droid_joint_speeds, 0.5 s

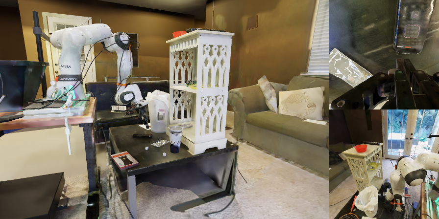R joints 36 71 -11 -120 19 201 34, 471 111 93, 30 -16 -94, 33 94 -5, 3. Camera 184 -1166 517, 31 93 -21, 95 -32 0

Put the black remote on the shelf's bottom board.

[0.15, 0.04, 0.06, -0.10, 0.07, 0.17, 0.16, 0.17]
